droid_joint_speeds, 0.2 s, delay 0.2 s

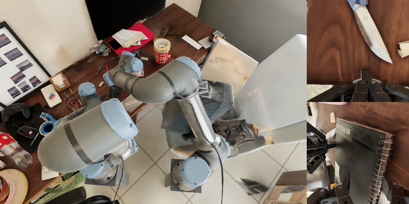R joints -46 -136 -81 -86 138 -42, 398 237 34, -77 29 -57, 54 -20 -82, 50. L joints -52 -83 -150 -42 102 -112, 255 327 19, -20 12 -97, 52 85 0, 0. Camera -95 -39 1032, 46 2 -89, 7 -100 2

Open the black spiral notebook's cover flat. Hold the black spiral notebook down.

[0.00, 0.00, 0.00, 0.00, 0.00, 0.00, 0.43, -0.01, 0.13, 0.05, -0.18, 0.00, -0.01, 1.00]
